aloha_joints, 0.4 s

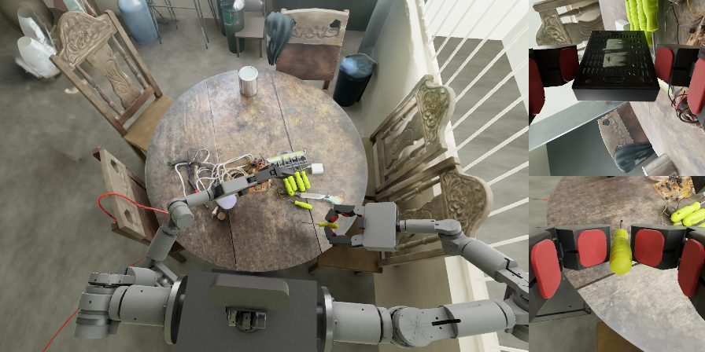R joints -4 12 137 93 -18 49 -122, 345 -269 126, 10 80 -60, 99 -14 -3, 2. L joints -94 -97 122 -114 -25 57 136, 561 -33 134, 51 -78 -35, 13 48 -87, 74. Camera 28 -24 1317, 40 2 -91, 8 -100 1
[-1.634, -1.698, 2.133, -1.984, -0.441, 0.993, 2.380, 0.70, -0.072, 0.202, 2.386, 1.630, -0.308, 0.853, -2.136, 0.02]

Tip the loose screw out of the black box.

[-1.605, -1.649, 2.038, -2.015, -0.718, 1.114, 2.065, 0.59, 0.205, 0.184, 2.316, 1.786, -0.614, 0.673, -1.609, 0.00]
